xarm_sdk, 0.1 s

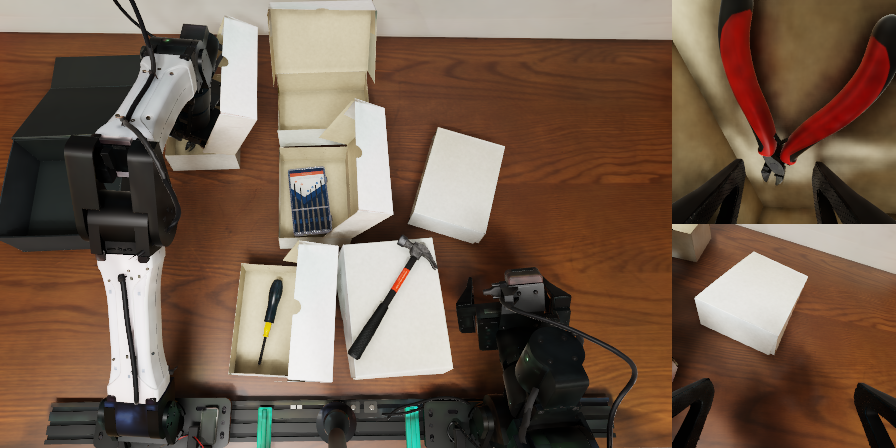R 203 -261 137, 88 -8 -47, 7 -95 29, 90. L 496 267 21, 3 22 -97, -29 -93 -22, 42. Camera 66 13 790, 33 -3 -94, 1 -100 3
right.set_servo_cartesian([203.2, -260.6, 136.7, 148.6, -56.2, 30.9])
right.set_gripper_position(850)
left.set_servo_cartesian([496.0, 266.7, 20.9, -167.3, 2.3, -17.1])
left.set_gripper_position(392)

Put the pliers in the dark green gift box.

right.set_servo_cartesian([203.3, -260.6, 136.9, 148.6, -56.3, 30.9])
left.set_servo_cartesian([496.5, 269.6, 14.3, -166.8, 1.6, -16.7])
left.set_gripper_position(386)
